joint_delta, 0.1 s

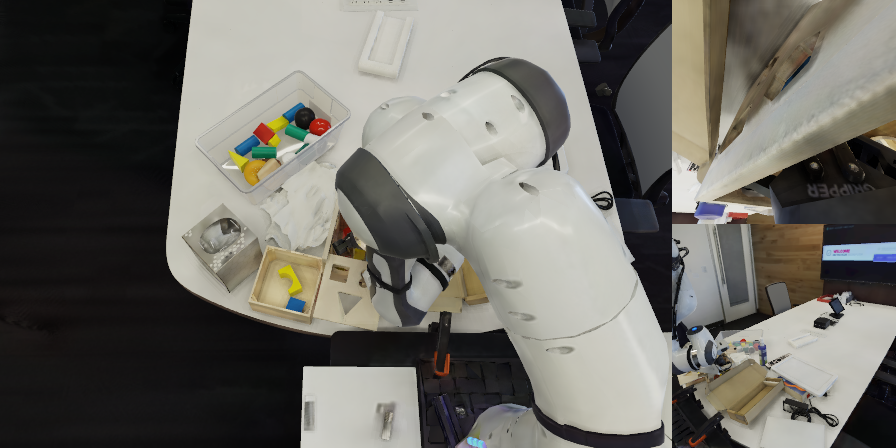R joints 42 52 -16 -139 -18 214 22, 431 236 51, 32 17 -93, -48 88 0, 33. Camera -10 293 1008, 45 -2 -89, -1 -100 1

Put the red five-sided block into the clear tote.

R500500500500499500500467
